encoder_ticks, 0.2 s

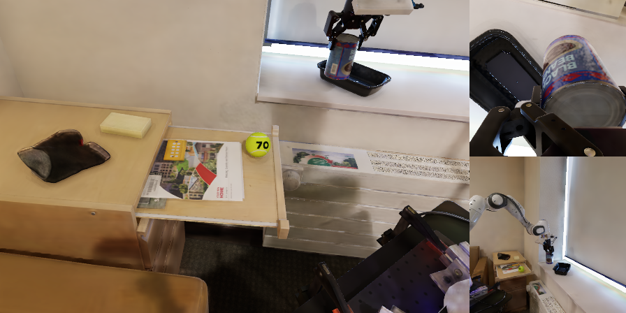R joints -21 31 -9 -103 6 147 -7, 616 -350 153, 17 -13 -98, 46 89 -3, 74. Camera 74 410 458, 61 -46 -64, -55 -83 7
1813,2403,1941,871,2116,3717,1967,74

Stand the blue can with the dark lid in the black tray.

1765,2452,1957,973,2148,3657,1931,34
